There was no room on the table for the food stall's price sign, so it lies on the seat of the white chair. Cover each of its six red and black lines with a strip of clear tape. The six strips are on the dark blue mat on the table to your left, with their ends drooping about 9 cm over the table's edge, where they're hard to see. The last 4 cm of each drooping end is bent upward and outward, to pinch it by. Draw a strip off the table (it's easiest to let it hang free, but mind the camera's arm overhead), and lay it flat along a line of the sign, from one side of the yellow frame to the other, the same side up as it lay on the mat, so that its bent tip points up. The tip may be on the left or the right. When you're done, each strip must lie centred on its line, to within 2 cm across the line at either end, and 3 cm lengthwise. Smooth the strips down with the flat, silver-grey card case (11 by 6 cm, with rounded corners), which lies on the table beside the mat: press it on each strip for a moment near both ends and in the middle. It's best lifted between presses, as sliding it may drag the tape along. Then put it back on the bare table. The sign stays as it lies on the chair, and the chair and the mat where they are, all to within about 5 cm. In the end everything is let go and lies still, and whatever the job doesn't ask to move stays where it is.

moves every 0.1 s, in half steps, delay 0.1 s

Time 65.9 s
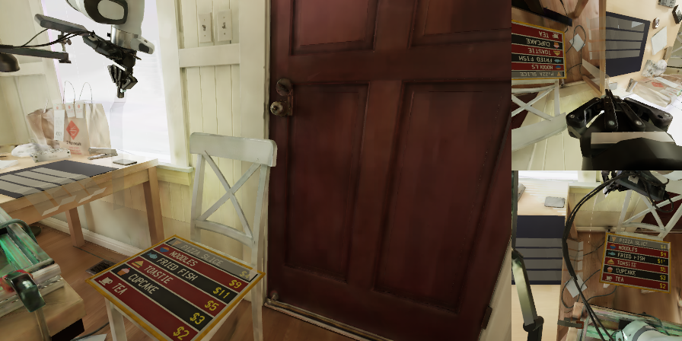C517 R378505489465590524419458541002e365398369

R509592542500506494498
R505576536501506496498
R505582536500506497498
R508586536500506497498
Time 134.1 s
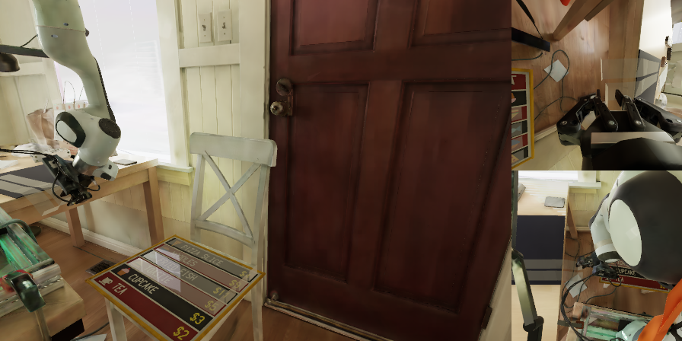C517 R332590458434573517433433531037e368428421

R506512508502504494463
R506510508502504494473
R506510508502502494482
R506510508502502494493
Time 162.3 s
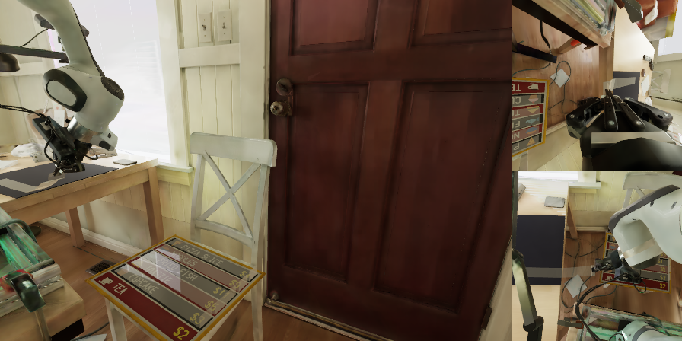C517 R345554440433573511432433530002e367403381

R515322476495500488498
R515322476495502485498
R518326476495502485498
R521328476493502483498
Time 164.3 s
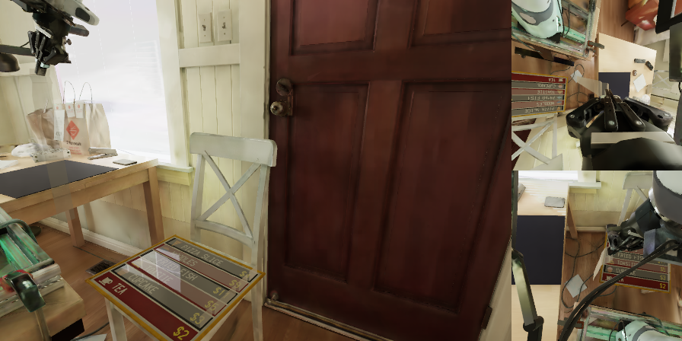C517 R353487434451587503419453536002e343407322

hold
hold
hold
hold
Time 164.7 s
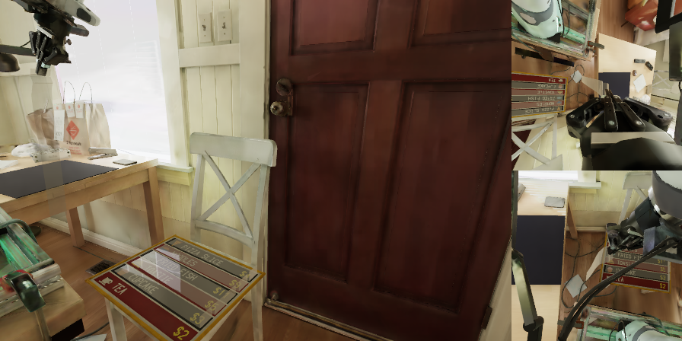C517 R353487434451587503420453536002e344407323

hold
hold
hold
hold
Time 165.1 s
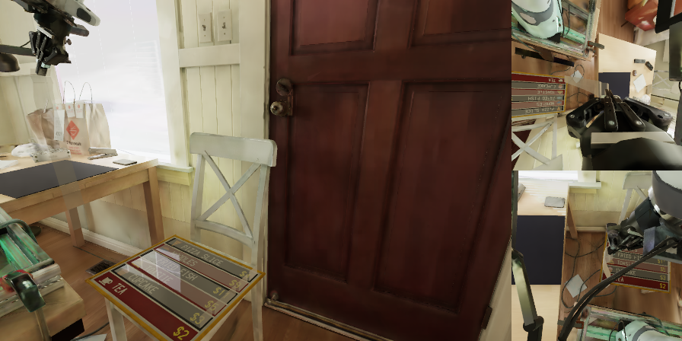C517 R353487434451587503420453536002e344407322

hold
hold
hold
R498502496
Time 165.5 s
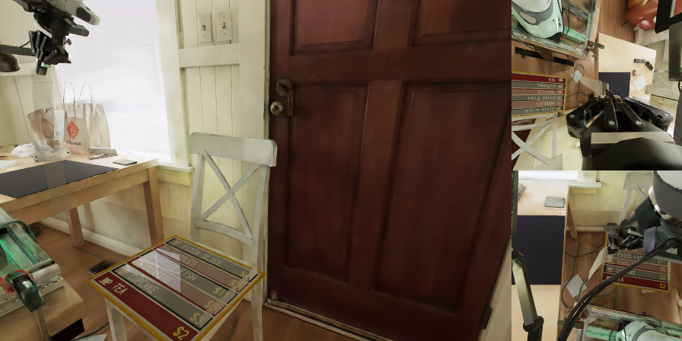C517 R353487434451587503419453536002e343407322

R498504496
R498504496
R498504499
hold
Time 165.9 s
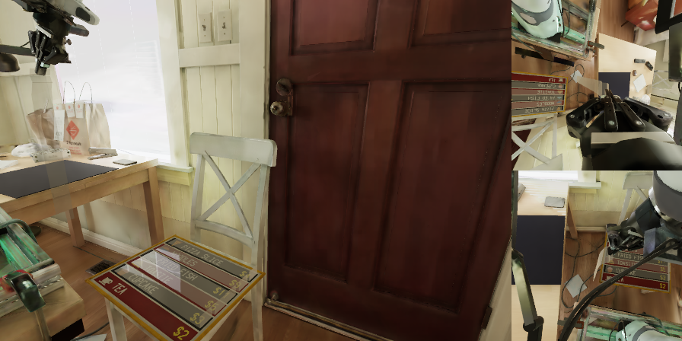C517 R353487434451587503419453536002e343407322

R496530510498502499498
R496558520497504497498
R497558524
R495572533498506499498
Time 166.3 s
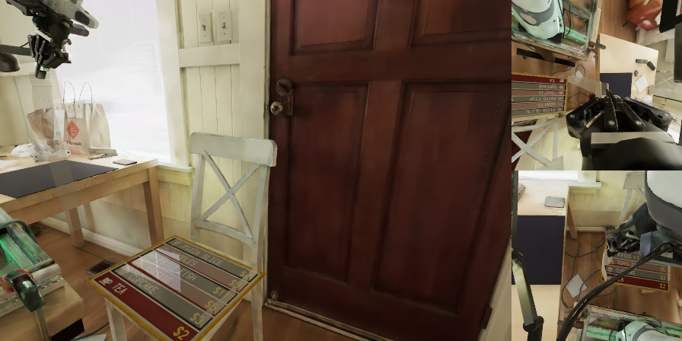C517 R352492434453588502419455537002e343406323

R494578543498506499498
R493590547498508499498
R492576543498506499498
R490580542498506499498
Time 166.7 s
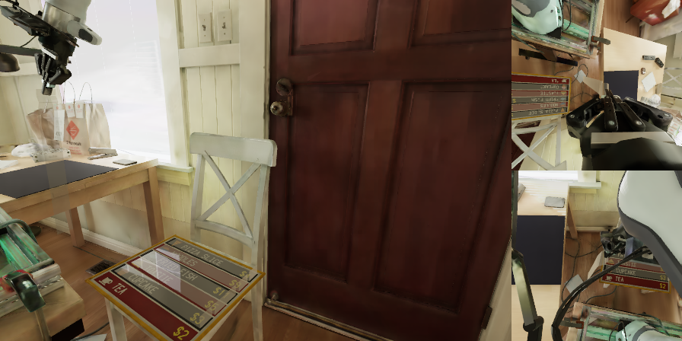C517 R352503437455589501419458541002e345404329

R490582545498506499498
R489592549498506499498
R490578542
R491582540499506502498
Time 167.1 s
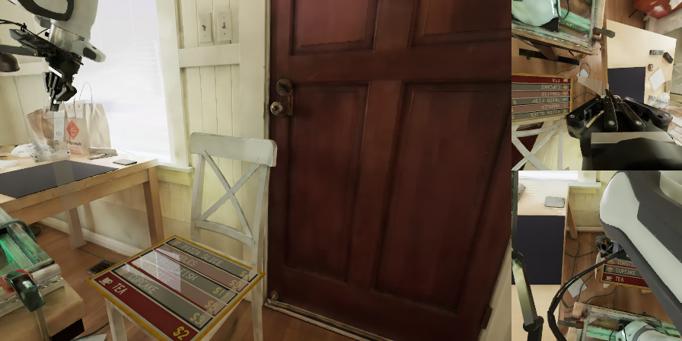C517 R352514441457590501419461544002e348400338

R493588539500506500498
R496598539498506499498
R494582532
R500586527498502499498
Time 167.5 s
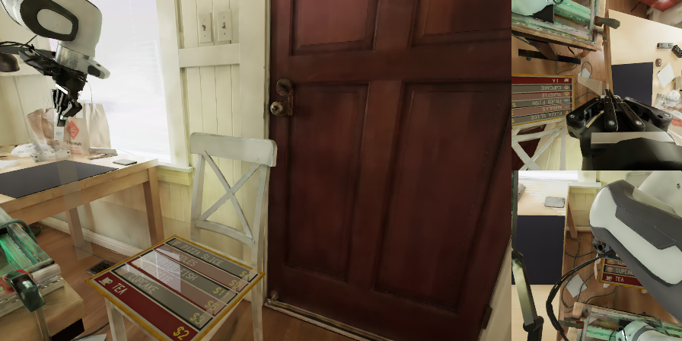C517 R352526444459591500420464547002e352398349

R506590527500502497498
R510600525500502497498
R509584521
R515588510498502499498
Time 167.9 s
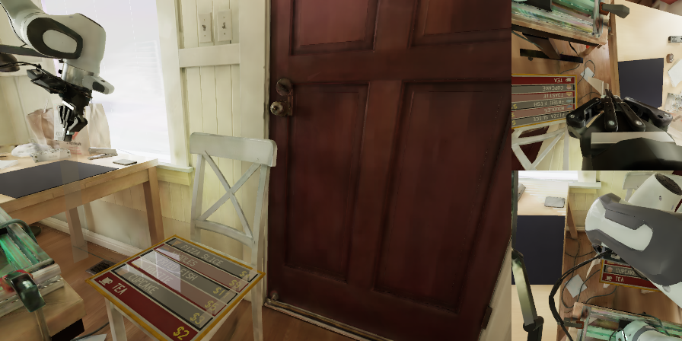C517 R354537445462592499420467549002e356397360

R523590507
R531594503500502497498
R528580501
R536580492500502497498
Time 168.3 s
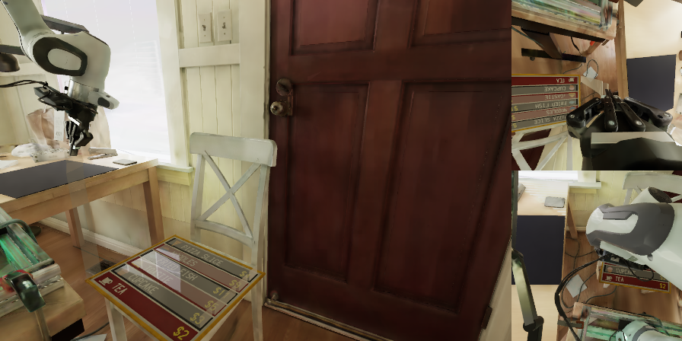C517 R357549444463593498419469551002e361398371

R544582486500502497498
R554586481500500497498
R546574484
R548574478500500497498
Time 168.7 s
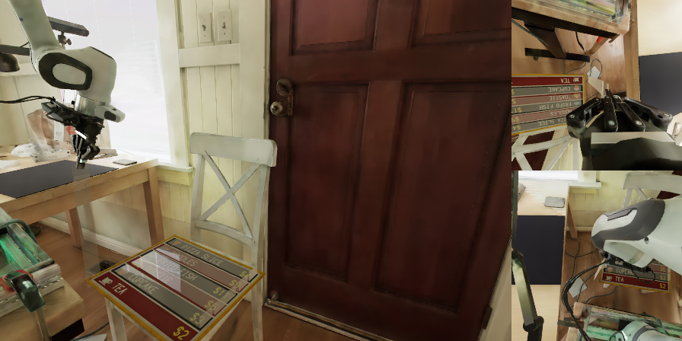C517 R363558441465594497419471551002e366401380

R552574477498500496498
R559580472
R549568477498500496498
R552572474
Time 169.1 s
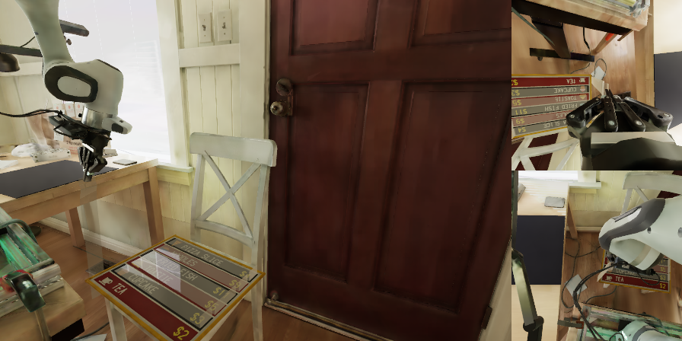C517 R370567436467594496419473552002e372404387

R555574473500498494498
R560582473500498494498
R552572479
R554574478498500496498
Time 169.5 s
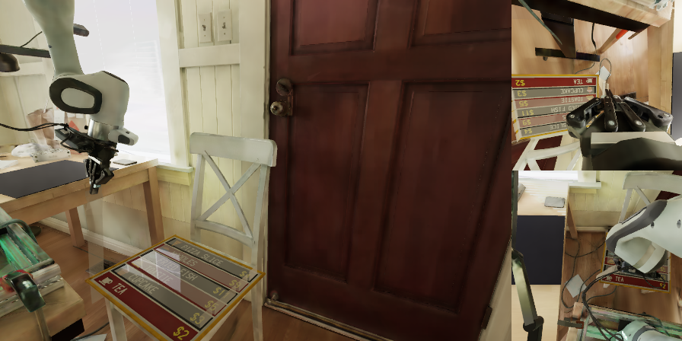C517 R377576431469595495418476552002e379409395

R558578476498500496498
R563584470498500493498
R555574473
R556578472497498495498
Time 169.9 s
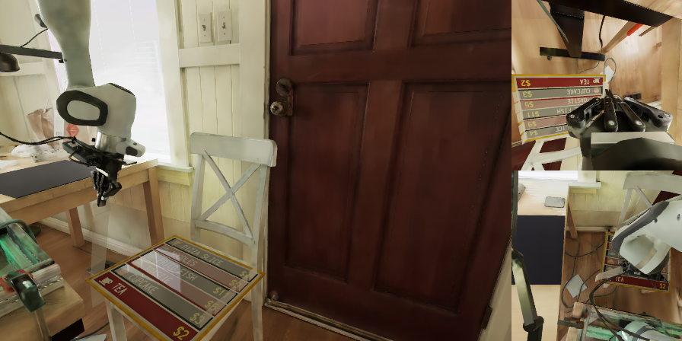C517 R384583427471595494418478553002e385414400

R559580469497498495498
R566586467498498493498
R555576471498498493498
R557580468497498495498
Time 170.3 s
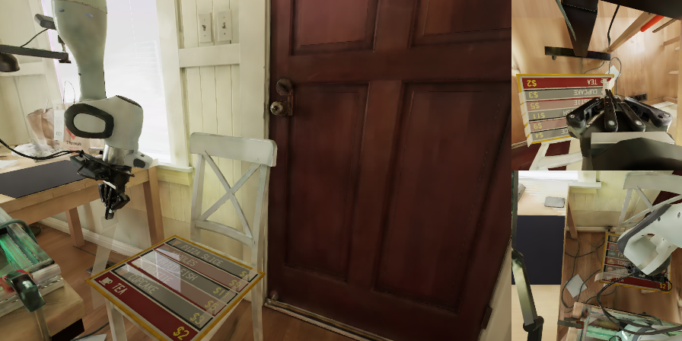C517 R391592423473596493417480553002e392421405

R560582465497498495498
R565586461498498493498
R556576466498498493498
R557580462497498495498
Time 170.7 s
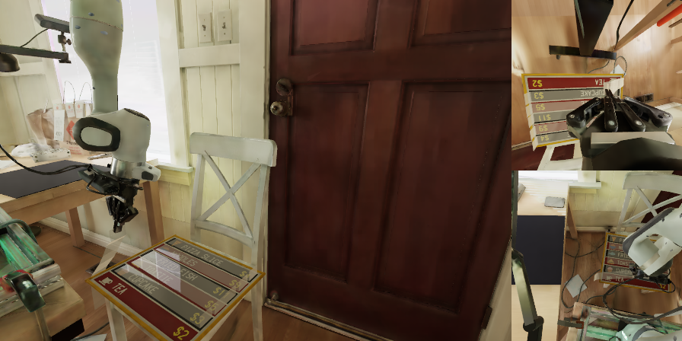C517 R398600418474596492417482553002e400429408

R560582459495498493498
R565588456497496492498
R554576462497496492498
R555580458495496493498
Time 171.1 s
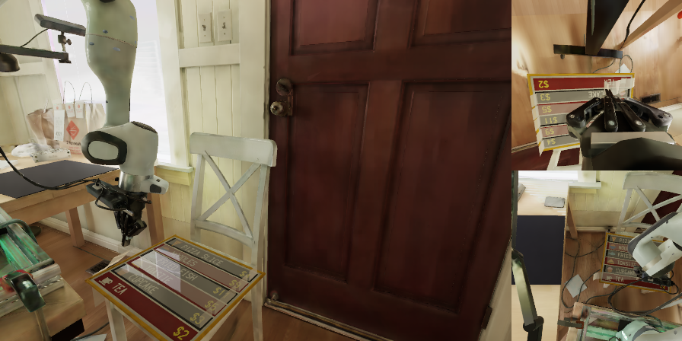C517 R405609414476597491417485554002e407437409

R559582456495496493498
R565588453497494492498
R555578458497494492498
R555580455495494493498
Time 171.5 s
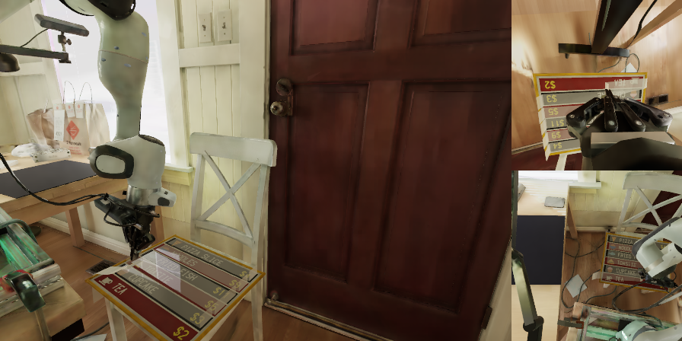C517 R413617409479597490417487554002e413446410

R558584452495494493498
R563588452494494492498
R554578457495494493498
R556580454495494493498
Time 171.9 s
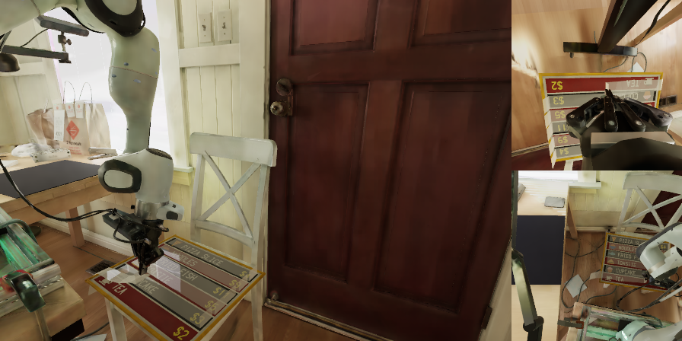C517 R420626405480597488417490555002e418455410

R559582451497494492498
R564588447495494490498
R552576452495494493498
R556572448495494493498
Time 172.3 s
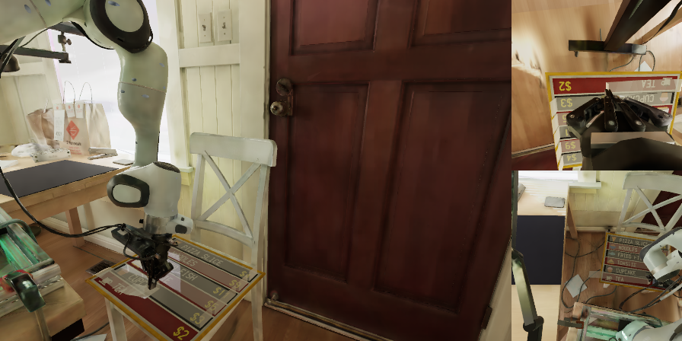C517 R428634400483598487417493555002e421463409

R564568444495494493498
R571568440494494492498
R579560434495494493498
R579552431495494493498
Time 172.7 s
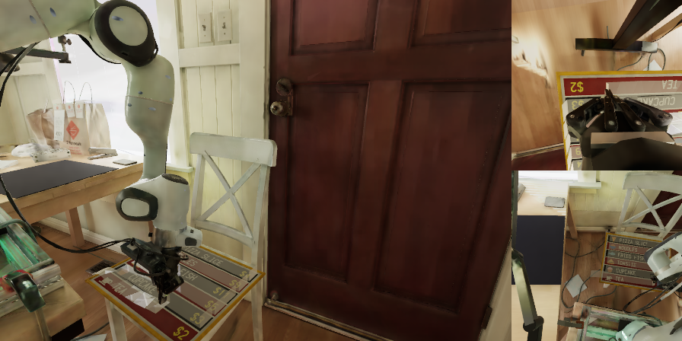C517 R437641394486598485417497555002e424470407

R573542434495494496498
R564534439497494497498
R553528448
R542526455497496500498
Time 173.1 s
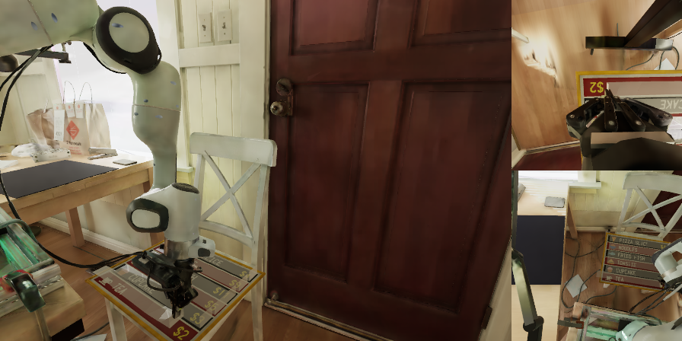C517 R448644387489598484417500555002e427474403

R533524459
R526524464497496503498
R515522471497494503498
R512522471497494503498
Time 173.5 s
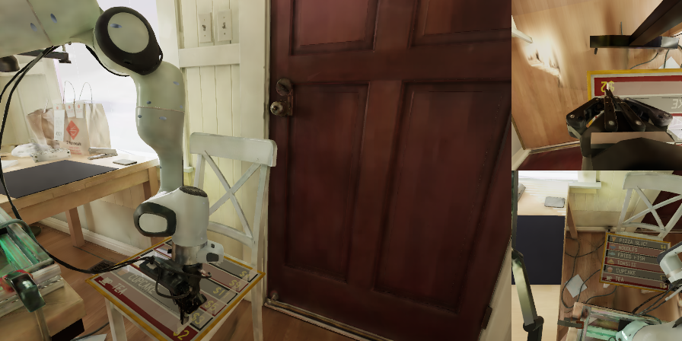C517 R453644384490598485417500556002e429475401

R509520471497494503498
R511520469497496503498
R512520468497496503498
R512520468497496503498
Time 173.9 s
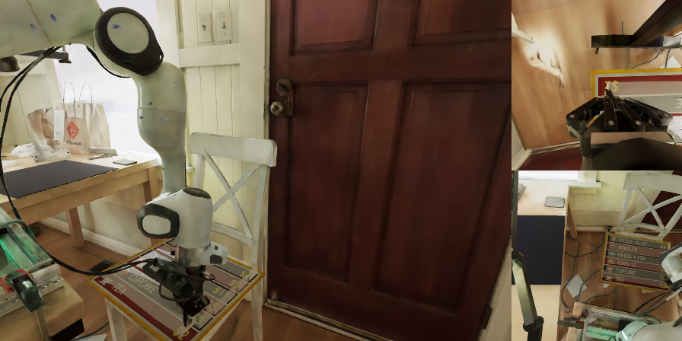C517 R456645382490598484418500557002e429476400

R508520473497494503498
R503518476497494503498
R497518479497494503498
R496518480497494503498
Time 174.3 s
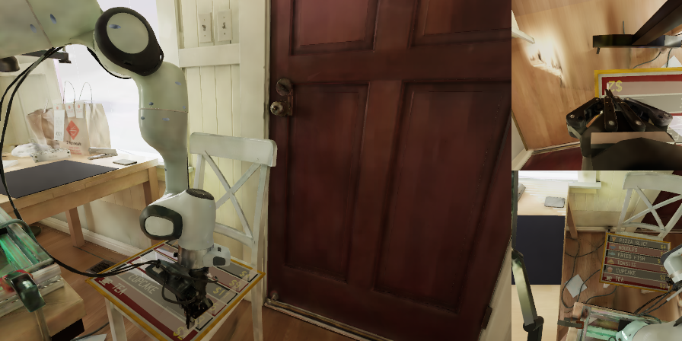C517 R457645382490598485418500557002e430477400

R494518479497494503498
R494518479497494503498
R497516482497494503498
R498512487
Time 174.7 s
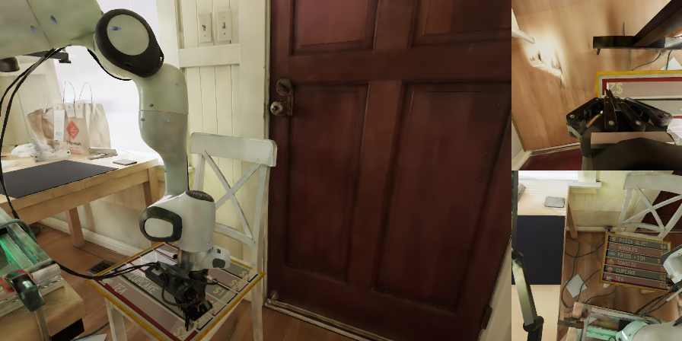C517 R457646380489598484417500555002e430478400

R500506494
R494504498
R491504498
R490502499
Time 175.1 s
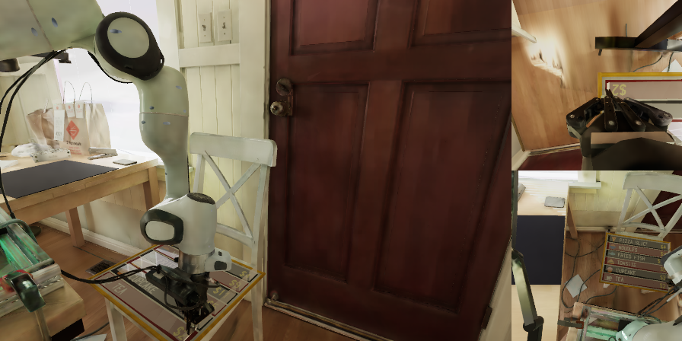C517 R458647379489598483416500554002e430479400

R492502501
R496500502
R503496505
R506494508
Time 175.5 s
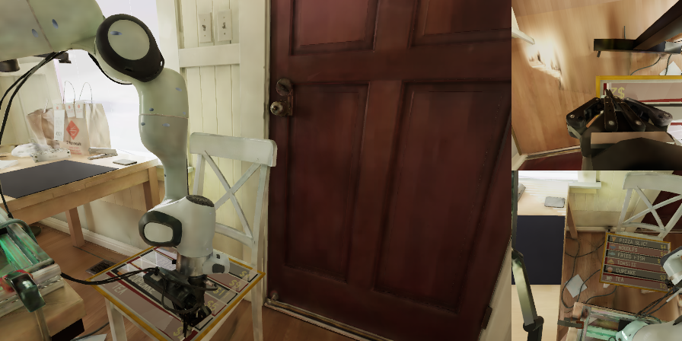C517 R456648378488598483416499554002e430480400

R508492507
R508492507
R505494504
R503494503
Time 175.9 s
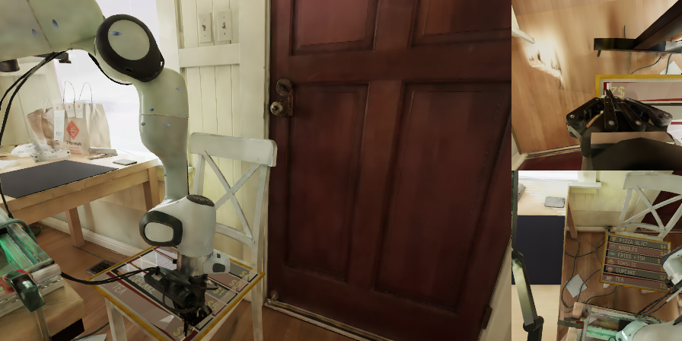C517 R456648379488598483416499554002e430480400

R502494501
R502494501
R500494500
R498496499
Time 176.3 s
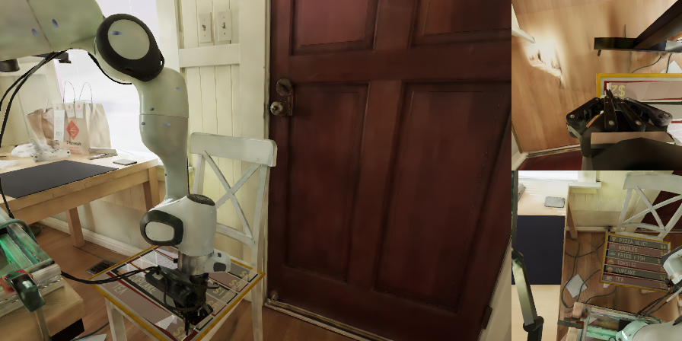C517 R457648379489598483416499554002e430479400

R497496497
R494490495498506499498
R494482495498508499498
R495484496498508499498
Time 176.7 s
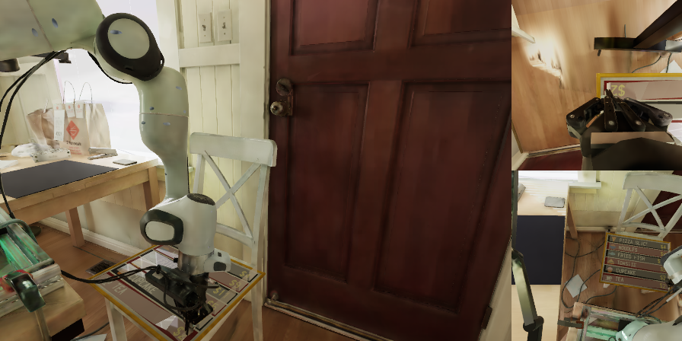C517 R456647379488598483416500555002e430479400

R498486496500506500498
R498492496
R498498496
R498502496
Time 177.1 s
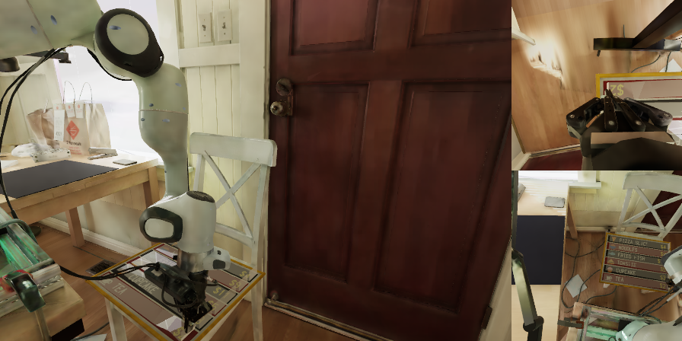C517 R456646379488598483417500556002e430477400

R498504496
R498504496
R498504496
R498504496
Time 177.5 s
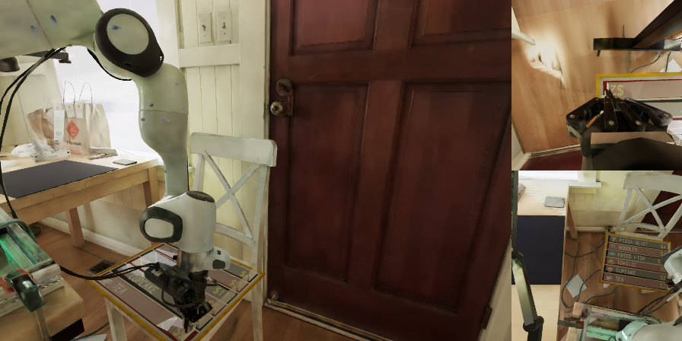C517 R456646379488598483417500556002e430477400

R498504496
R498504496
R500504497
R498504499
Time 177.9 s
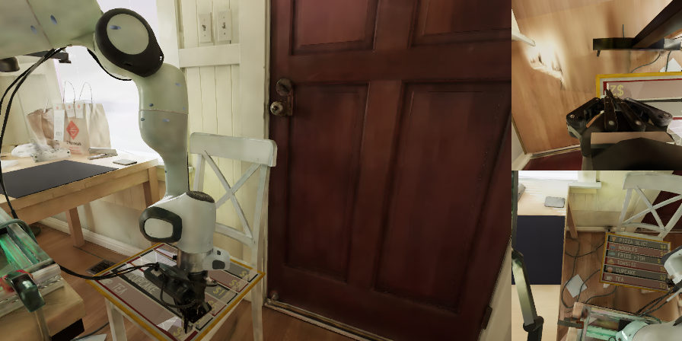C517 R456645379488598483418500557002e430477400

R498504499
R498504499
R500504500
hold
hold
